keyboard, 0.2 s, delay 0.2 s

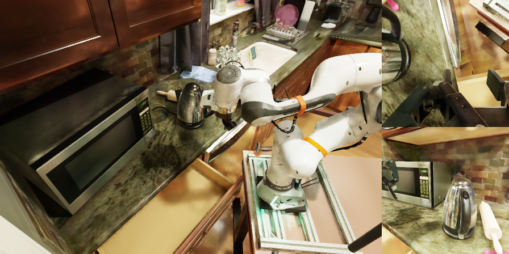R 138 641 699, 9 92 39, 53 29 -80, 50. Camera 843, 0 69 72, 100 0 0

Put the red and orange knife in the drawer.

> d5 r2 w19 k1 e1
